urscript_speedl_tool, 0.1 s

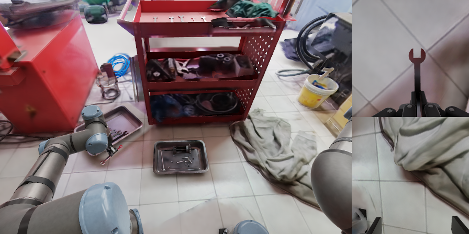R 691 688 352, -38 93 -1, 92 38 3, 88. L -335 813 497, 0 100 -1, -80 0 60, 8. Camera 959, 1 73 69, 100 -1 0

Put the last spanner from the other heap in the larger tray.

speedl(in_tool([0.000, 0.000, 0.000, 0.00, 0.00, 0.00]), a=5) # right
rq_move(0) # right
speedl(in_tool([-0.055, 0.084, -0.010, 0.01, 0.00, -0.82]), a=5) # left
rq_move(255) # left
